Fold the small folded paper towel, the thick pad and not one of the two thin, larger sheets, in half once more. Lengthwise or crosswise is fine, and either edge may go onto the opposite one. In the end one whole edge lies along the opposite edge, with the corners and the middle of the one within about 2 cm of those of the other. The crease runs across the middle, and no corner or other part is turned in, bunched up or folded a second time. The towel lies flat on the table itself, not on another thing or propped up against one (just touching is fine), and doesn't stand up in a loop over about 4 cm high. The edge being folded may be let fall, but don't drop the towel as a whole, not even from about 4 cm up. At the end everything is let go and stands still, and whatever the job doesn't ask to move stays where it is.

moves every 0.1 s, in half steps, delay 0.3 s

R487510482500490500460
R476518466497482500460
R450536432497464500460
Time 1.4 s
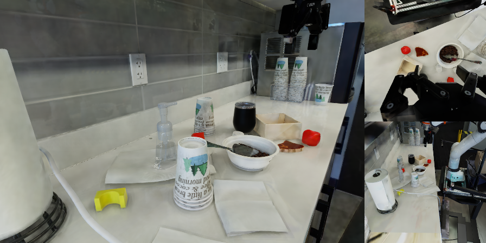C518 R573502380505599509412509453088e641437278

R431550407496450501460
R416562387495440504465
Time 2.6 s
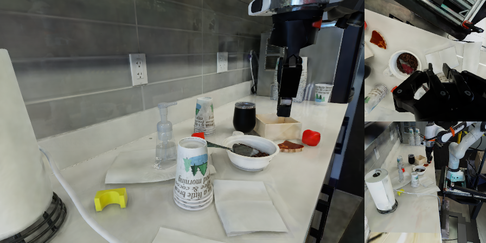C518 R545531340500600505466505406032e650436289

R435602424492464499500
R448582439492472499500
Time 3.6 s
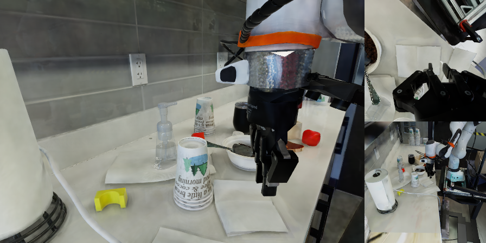C518 R533555323501600502494502400032e630426302

R489502493
R493502495
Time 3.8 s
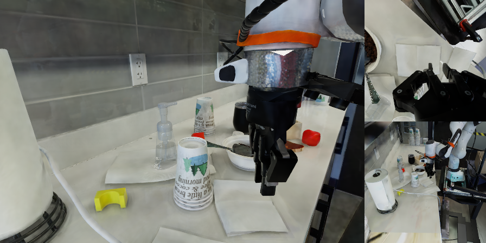C518 R532555323500600501495501400032e629425302

hold
hold
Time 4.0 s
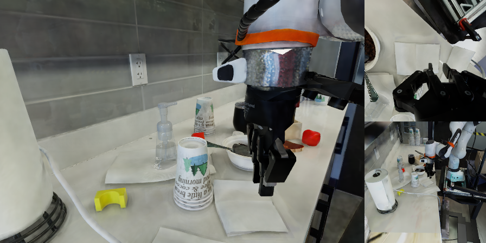C518 R531555322500600501495501400032e629425302

hold
hold
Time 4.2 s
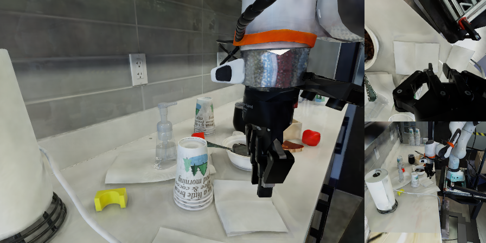C518 R530555322500600500496500400032e628425303

hold
R502520496
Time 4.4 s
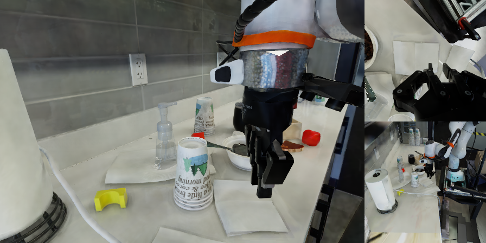C518 R530555322500600500496500400032e628425303

R501540492
R501566486
R505584485
R508586488
